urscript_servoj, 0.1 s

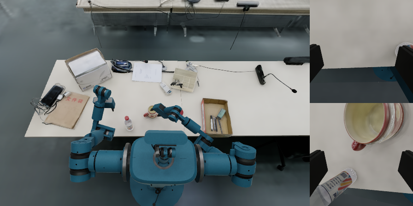R joints 129 -104 37 80 26 -77 -92, 465 36 155, 27 51 -82, -36 -74 -58, 72. L joints -117 -88 106 -109 -14 134 -22, 458 413 205, -1 -2 -100, -1 -100 2, 72. Camera -139 45 1469, 47 0 -88, 2 -100 1
servoj([2.2492, -1.8092, 0.6407, 1.3982, 0.4533, -1.3521, -1.6112]) # right
rq_move(0) # right
servoj([-2.0492, -1.5431, 1.8468, -1.9023, -0.2418, 2.3455, -0.3858]) # left
rq_move(0) # left

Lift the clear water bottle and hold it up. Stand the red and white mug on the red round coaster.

servoj([-2.0453, -1.5430, 1.8251, -1.8916, -0.2677, 2.3429, -0.3580]) # left
